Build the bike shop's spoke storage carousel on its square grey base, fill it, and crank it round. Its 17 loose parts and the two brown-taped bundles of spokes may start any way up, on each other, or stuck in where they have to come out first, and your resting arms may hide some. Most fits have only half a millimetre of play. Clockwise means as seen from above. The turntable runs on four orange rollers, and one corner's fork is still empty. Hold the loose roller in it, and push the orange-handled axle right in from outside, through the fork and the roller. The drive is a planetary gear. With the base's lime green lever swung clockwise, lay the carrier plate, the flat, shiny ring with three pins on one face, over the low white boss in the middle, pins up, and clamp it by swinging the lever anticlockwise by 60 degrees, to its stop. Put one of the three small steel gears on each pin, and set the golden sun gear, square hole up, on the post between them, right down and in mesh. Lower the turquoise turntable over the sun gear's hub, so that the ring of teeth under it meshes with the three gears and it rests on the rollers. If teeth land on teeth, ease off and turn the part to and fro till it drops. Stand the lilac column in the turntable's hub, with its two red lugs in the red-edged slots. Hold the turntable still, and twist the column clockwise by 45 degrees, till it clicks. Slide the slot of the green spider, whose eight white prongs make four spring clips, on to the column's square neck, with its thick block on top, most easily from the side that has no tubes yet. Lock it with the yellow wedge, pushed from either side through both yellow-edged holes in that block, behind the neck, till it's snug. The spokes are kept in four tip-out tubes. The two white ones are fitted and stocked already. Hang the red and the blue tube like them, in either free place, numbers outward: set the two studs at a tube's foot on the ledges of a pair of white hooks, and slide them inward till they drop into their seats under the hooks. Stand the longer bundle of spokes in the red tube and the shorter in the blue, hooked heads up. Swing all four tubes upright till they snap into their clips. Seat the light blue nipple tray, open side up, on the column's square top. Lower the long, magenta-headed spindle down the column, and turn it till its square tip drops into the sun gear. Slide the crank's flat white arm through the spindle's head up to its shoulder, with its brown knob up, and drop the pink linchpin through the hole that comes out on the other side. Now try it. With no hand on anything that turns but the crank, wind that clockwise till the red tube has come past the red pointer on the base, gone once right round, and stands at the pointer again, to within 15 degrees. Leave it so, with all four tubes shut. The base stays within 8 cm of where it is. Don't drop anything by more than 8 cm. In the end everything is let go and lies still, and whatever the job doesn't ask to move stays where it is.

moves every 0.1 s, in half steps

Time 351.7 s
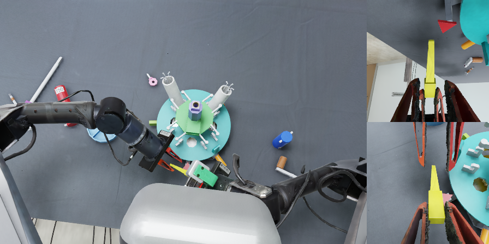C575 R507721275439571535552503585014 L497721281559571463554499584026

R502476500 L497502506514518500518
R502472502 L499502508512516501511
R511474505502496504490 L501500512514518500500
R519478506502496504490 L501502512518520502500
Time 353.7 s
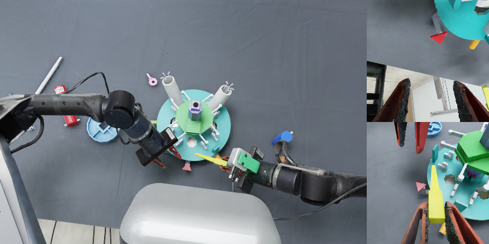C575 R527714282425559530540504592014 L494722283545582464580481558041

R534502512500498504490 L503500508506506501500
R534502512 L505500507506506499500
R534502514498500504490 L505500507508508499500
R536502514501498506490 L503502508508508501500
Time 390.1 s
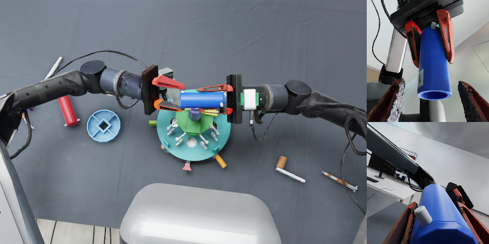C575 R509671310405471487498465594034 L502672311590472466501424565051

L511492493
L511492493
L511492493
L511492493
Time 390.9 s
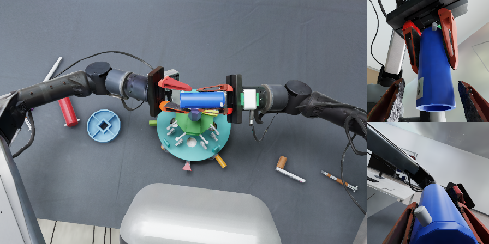C575 R509671310405471487498465594034 L505671309590472465501424565051

L503494496
L502496496
L502496496
L502496498
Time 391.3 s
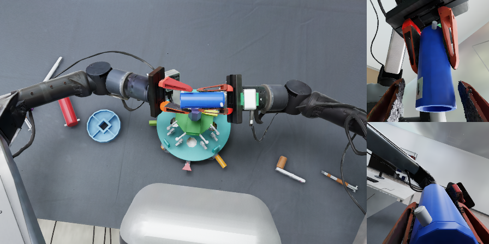C575 R509671310405471487498465594034 L505670309589472465501423564051

hold
hold
L500500500500500500469
L500500500500500500469
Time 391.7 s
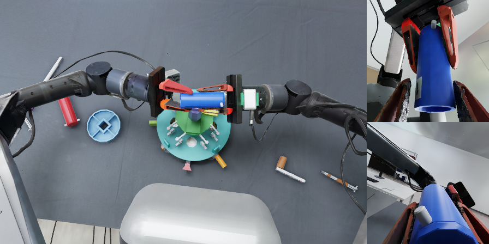C575 R509671310405471487498465594034 L505670309589472465501423564037

L500500500500500500481
L500500500500500500487
L500500500500500500487
L500500500500500500487
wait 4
R500500500498500500515
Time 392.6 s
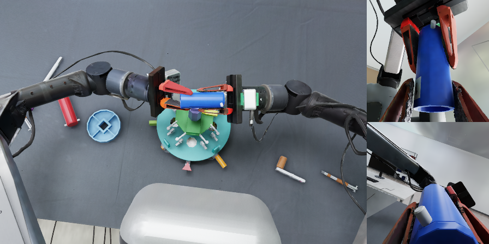C575 R509671310405471487498465594035 L505670309589472465501424564034

R500500500498500500515
R500500500500500500511
hold
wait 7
R510504503
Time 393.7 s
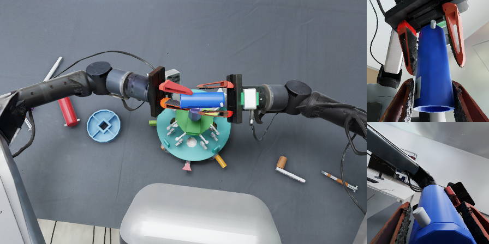C575 R510671310405471487498466594047 L505670309589472465501424564034

R523506503
R531510506
R533512506
R529512505
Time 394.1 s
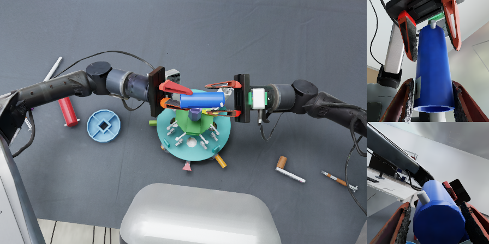C575 R514672311405471487498465594047 L505670309589472465501424564034

R527510505
R525510505
R523508505
R519508504
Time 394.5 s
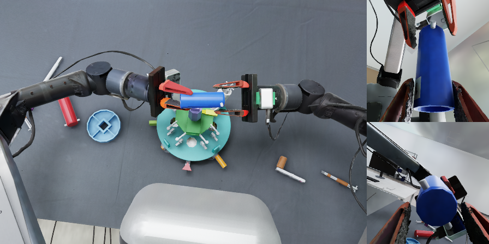C575 R519674312405471487498465594047 L505670309589472465501424564034

R518506502
R516508502
R516506502
R512506503
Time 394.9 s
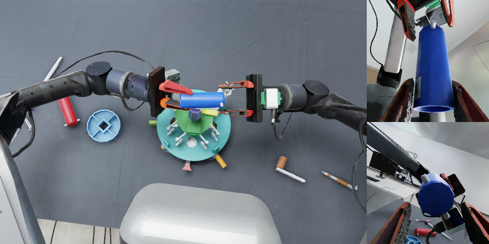C575 R522675312405471487498465594047 L505670309589472465501424564034

R512504503
R510506503
R510506503
R510504501
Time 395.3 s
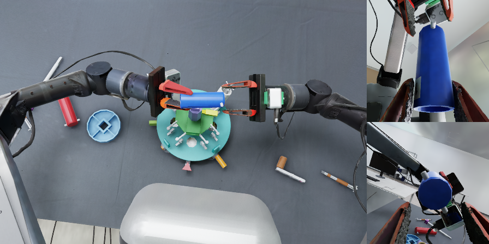C575 R523675312405471487498465594047 L505670309589472465501424564034

R510504501
R510504501
R508504503
R508504501
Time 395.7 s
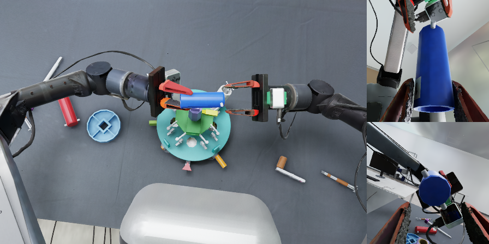C575 R525675312405471487498465594047 L505670309589472465501424564034

R508504501
R510504501
R510504503
R510506503
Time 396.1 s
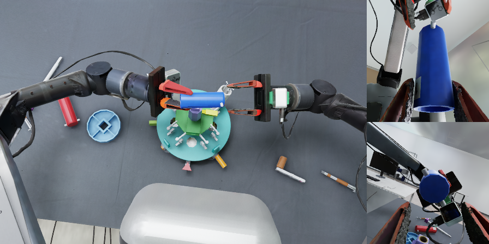C575 R526676313405471487498465594047 L505670309589472465501424564034

R506504501
R502502500
R502502500
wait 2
R509508495489498495500 L500490500
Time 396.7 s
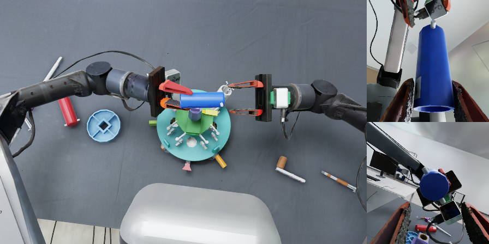C575 R527676313405471487498465594047 L505670309589472465501424564034

R519514492481498490500 L498480500
R525518491478498489500 L496474500
R527518491478500489500 L486476502501500506490
R525516491478500489500 L478482503501498512490
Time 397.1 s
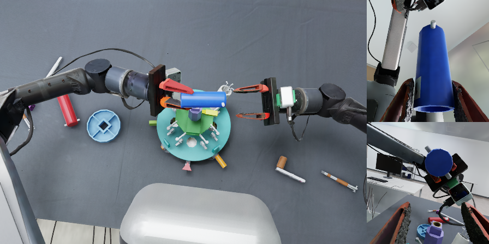C575 R532680311403477489493482598047 L505665308589473464503424565034

R527516489478500489500 L470482504504496514490
R523514491483500492500 L466490504502496516490
R519512492485500494500 L464496502502496518490
R515512492485500494500 L462498505504496518490
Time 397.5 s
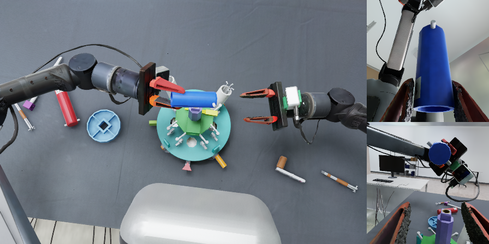C575 R535682309402480491492494600047 L501664307592482465510424564034

R515512492485500492500 L462498505504496518490
R513510494487500494500 L468498504504496514490
R513508494487502494500 L468498502504496514490
R513510494487502494500 L466500502502496516490
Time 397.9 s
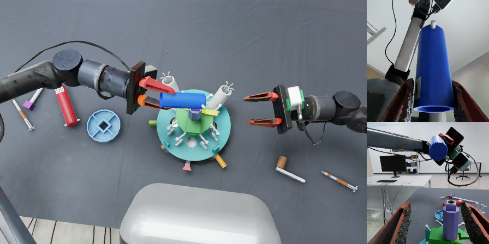C575 R538684308401485493492506599047 L495664307594494465519425563034

R517510494487500494500 L464500504504496518490
R517512494485500494500 L462498505504496518490
R513510494487502495500 L466498502504496516490
R513510492487502495500 L466498500504498514490
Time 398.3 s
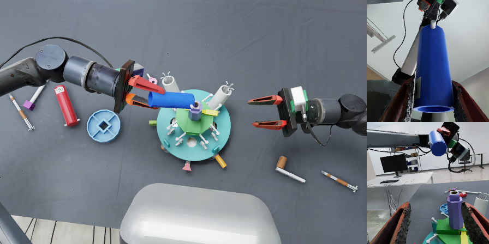C575 R541686307401488494492516598047 L489665307594506467527427563034

R513510492485500494500 L466500500504498516490
R515510494485502494500 L464498502502496518490
R515510494487502494500 L462498501504496518490
R515510492487502494500 L466498500504498514490
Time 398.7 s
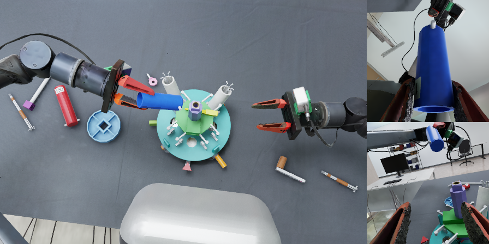C575 R544688305400492496494527596047 L483665307593517468534430562034

R515510494487502494500 L466498500504498514490
R515510494485502494500 L466498500502498516490
R515510494485502494500 L464498502502496518490
R515510492485502494500 L464498502504496518490
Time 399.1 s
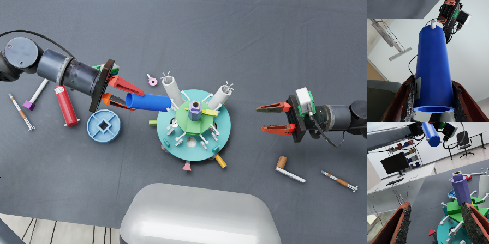C575 R547690304400496497496537593047 L478665307591528469542434562034

R513510494487502495500 L466498500504498516490
R515512494485502496500 L466498500504498518490
R517514492481504494500 L466500498502496520490
R521514489481504492500 L466498498505496522490
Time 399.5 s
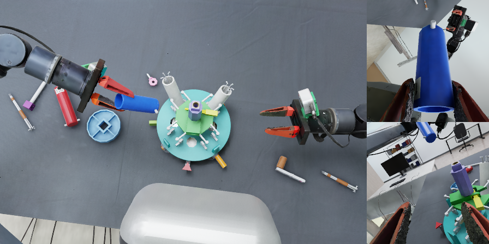C575 R549692303400498499498547588047 L473666306587538470549438562034

R517512492485504492500 L469496498504498518490
R519512494483504492500 L484496498504498516490
R521514491479504492500 L493498495502496518490
R525516489477506493500 L499498492502498518490
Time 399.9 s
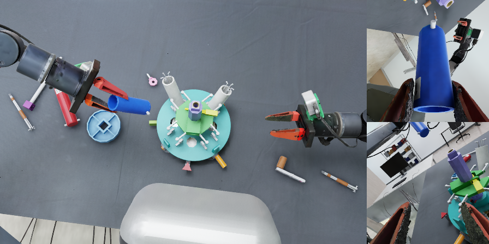C575 R554695301400505501503560580047 L469666305581551472556445562034

R523514489481506492500 L509498489504500518490
R519514492483504494500 L521500487504500520490
R517512492483504494500 L528498484504500520490
R517512492483504494500 L530498484504500520490
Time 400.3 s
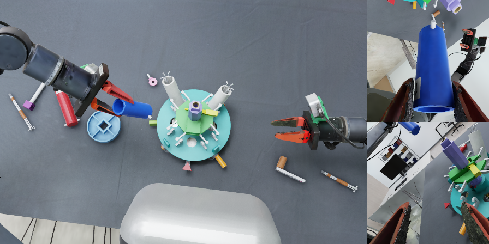C575 R557698299400509503508570571047 L472666303574562474562452562034

R513508494489504495500 L519498490503502512490
R511508495490504497500 L521498489503502512490
R511508495487504495500 L521500489502498516490
R515512492485504494500 L528498484504500518490
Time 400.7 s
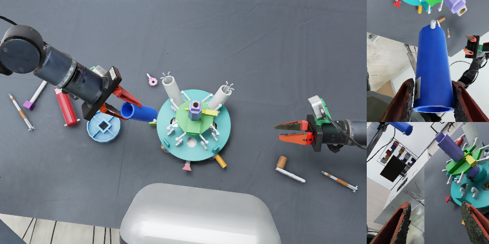C575 R560700298401513504512576564047 L477666301568569476566458563034

R517510494485506494500 L528498484504502518490
R513508494487504495500 L523500489504502516490
R515510492483506496500 L519502492502502514490
R519514490479508494500 L519502492501500512490
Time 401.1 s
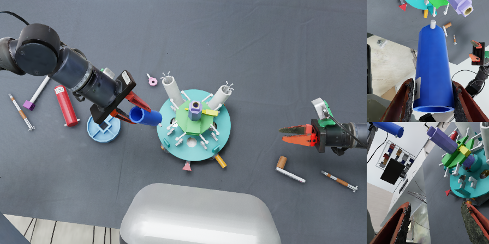C575 R563702297402517506517583554047 L481666299560576476570464562034

R525518489477508493500 L519504492503500512490
R527518489477508493500 L517510492503502510490
R525516489479510492500 L515516492501502510490
R525516489479510492500 L513520492501500510490
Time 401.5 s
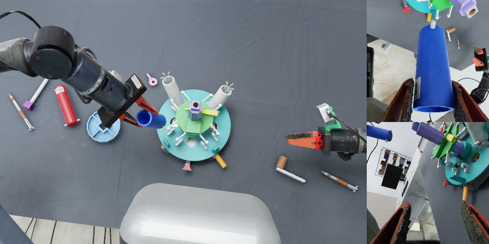C575 R568705295403523508524589538047 L484668297555580477572468562034

R519512492483508496500 L509526495501500506490
R513508494490506497500 L504530498
R509508495490504497500 L502534498
R510508497490504497500 L502534500
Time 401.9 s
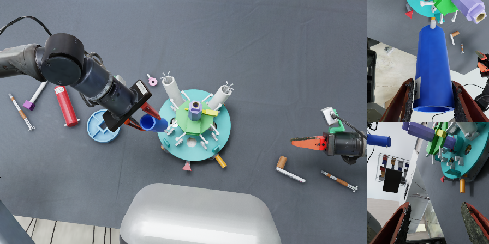C575 R570707294404526510528592528047 L485673297553582477573470561034

R510506497492504497500 L500534500
R509506495492504497500 L500532500500498502490
R509506495492504497500 L500532500
R508506497494504499500 L500524500
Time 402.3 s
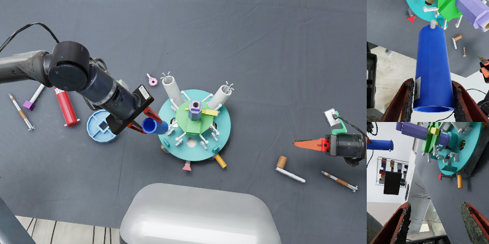C575 R572708293405528510530593522047 L485679296552583478573470561034

R506504497494504499500 L500526500
R508506497492504497500 L500530502
R507506495492504497500 L500534502
R509506495492504497500 L498534500
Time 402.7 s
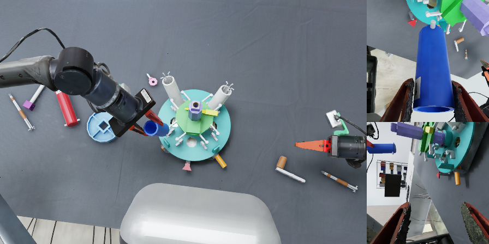C575 R574709292405530511532593516047 L485685296552583478574470561034

R509506495492504497500 L498532500
R508506497492506497500 L498532500
R508506497492506499500 L498532502
R507506495492504499500 L496530502
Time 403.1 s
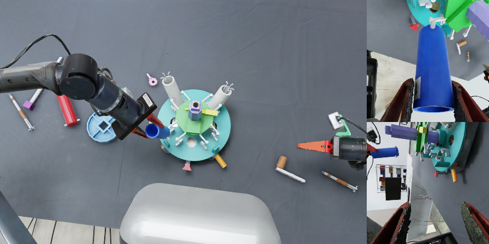C575 R575711291406533512534594509047 L485691296552583478574470561034

R507506495492504499500 L496528502
R508504497494504499500 L496526502
R506504497494504499500 L498524500
R506504497496502498500 L498520500
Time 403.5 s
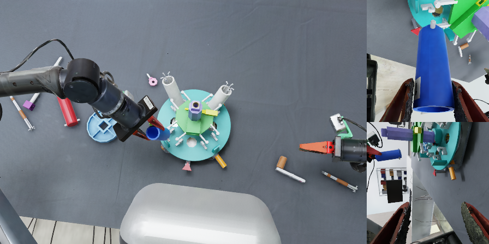C575 R577712291407534513535594503047 L485695296552583477574470561034

R506504497496502498500 L496518502
R504504498496502498500 L496518502
R504504500496502498500 L496516502
R504502498 L498514502
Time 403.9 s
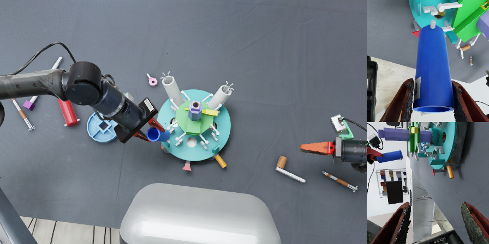C575 R578712290407535513535594501047 L485698296552583477574471561034

R502502498498502498500 L498512504
R504502498 L497512504
R502502500498502498500 L497512504
R502502500 L498512504
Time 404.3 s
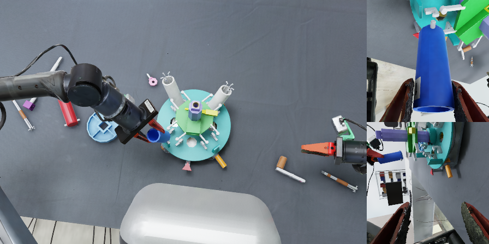C575 R578713290408536513536593498047 L485700296552582477574471561034

R502502500498502500500 L498510504
L498510504
R502500500496502500500 L498510504
R502500500 L497510504
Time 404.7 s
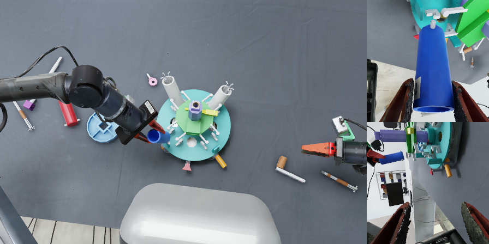C575 R579713290408537514536593496047 L485702296552582477573471561034

R502500500498502500500 L498510504
R502502500 L498510504
R502502498496502498500 L498510504
L498510504
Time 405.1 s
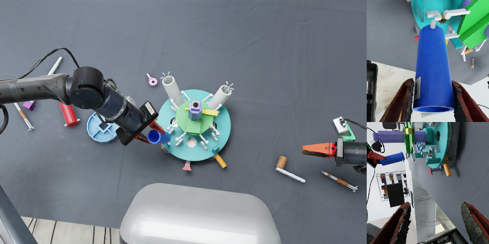C575 R579714290408537514537593494047 L485703296552582477573471561034

L497508504
L498504504
L499502506
L497502506
L499502506
L499502506
L498502504
L497500504
hold
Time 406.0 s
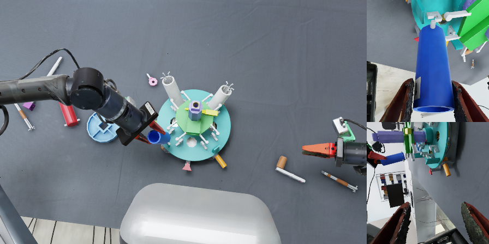C575 R579714289408537514537593493047 L485704296552582478573471561034

hold
hold
R508504497494504499500 L502512500
R513510494488508497500 L502524502
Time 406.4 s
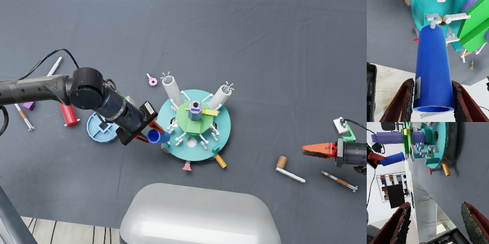C575 R580714289409538514537592490047 L485705297552582478573470562034

R517512492485510496500 L504532500
R519512492485508496500 L506532499
R515510492488506497500 L506526499
R517512492486510498500 L506516499
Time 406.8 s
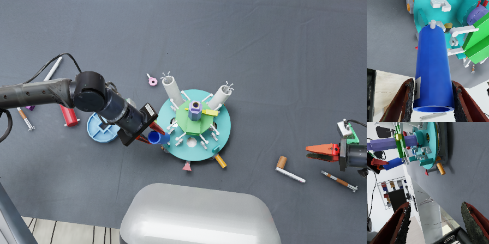C575 R582715289410541516538590481047 L485710297552582478572471562034

R523518489479512496500 L508508499
R529520486477514495500 L510506501
R527518487477514495500 L508504499
R529518486479516494500 L506502497
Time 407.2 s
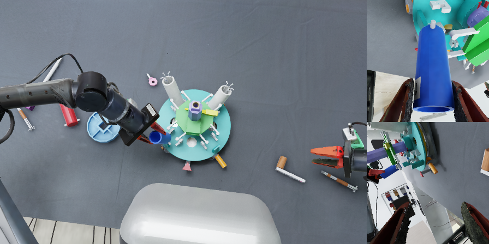C575 R587719286413546517538585464047 L485712297552582478572471562034

R527518487479516494500 L506500497
R527518487479516494500 L506500497
R527518487479514494500 L506500497
R527518487479514496500 L504500498
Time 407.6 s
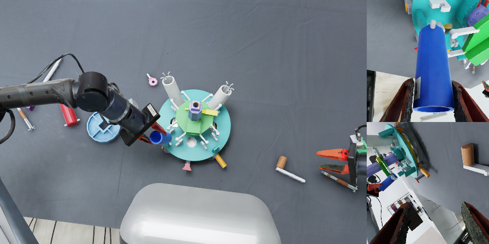C575 R592722284417553519536576446047 L486712297552582478573471562034

R525518487479516496500
R527520487479518494500
R529520486479518494500
R527518487481516496500
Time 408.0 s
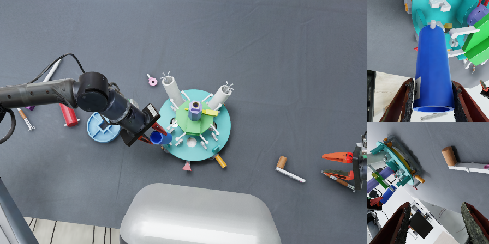C575 R597726282421558520531566431047 L486712297552582478573471562034

R527518487481516496500
R527518487479518496500
R529518486481518494500
R529520488481518494500
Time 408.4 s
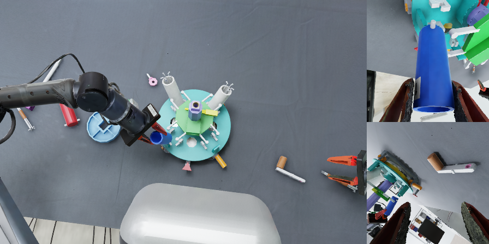C575 R601729280425563521523555420047 L486712297552582478573471562034

R527518487481518496500
R525518487481520496500
R529520486481520496500
R529518486481518496500
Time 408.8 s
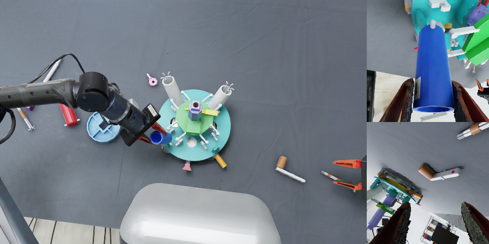C575 R606732278430567523513543411047 L486712297552582478573471562034

R527518487481520496500
R529518486483520496500
R528520484483520496500
R527520487483520496500
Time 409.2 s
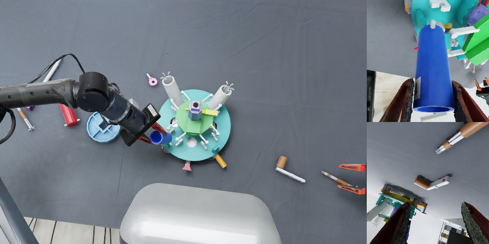C575 R610735276434571524502533406047 L486712297552582478573471562034

R529518486483520496500
R529518486483520496500
R529518486483522496500
R529518486485520496500
